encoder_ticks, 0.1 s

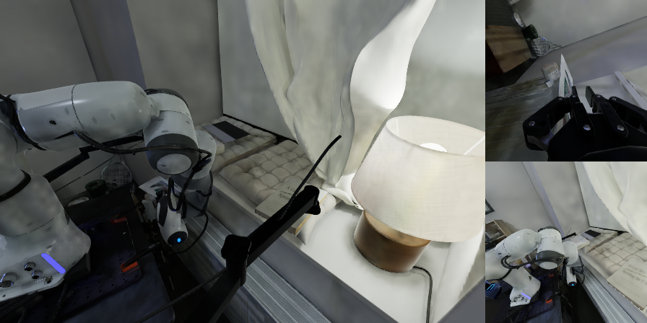R joints -19 82 23 -117 86 125 -86, 301 336 -147, 4 99 -15, 34 12 93, 20. Camera 205 -550 537, 47 71 -52, 84 -55 0
1833,2976,2309,721,3029,3468,1065,20

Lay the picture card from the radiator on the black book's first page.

1861,3004,2316,740,3047,3481,1009,28
